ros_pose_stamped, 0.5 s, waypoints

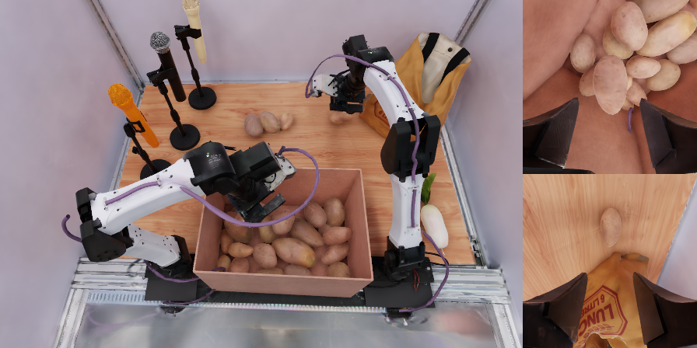R 494 -205 150, 29 18 -94, 95 0 30, 60. L 103 89 220, 20 -27 -94, -82 -57 -1, 78. Camera -200 15 947, 48 6 -88, 3 -100 -5
right_pose: {position: {x: 0.4944, y: -0.2052, z: 0.1495}, orientation: {x: 0.688, y: 0.704, z: 0.171, w: 0.042}}
right_gripper: {position: 0.0603}
left_pose: {position: {x: 0.1027, y: 0.0891, z: 0.2199}, orientation: {x: 0.874, y: -0.456, z: 0.152, w: 0.073}}
left_gripper: {position: 0.0776}

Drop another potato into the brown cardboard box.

right_pose: {position: {x: 0.5318, y: -0.1949, z: 0.0282}, orientation: {x: 0.704, y: 0.687, z: 0.177, w: 0.034}}
right_gripper: {position: 0.0598}
left_gripper: {position: 0.0798}
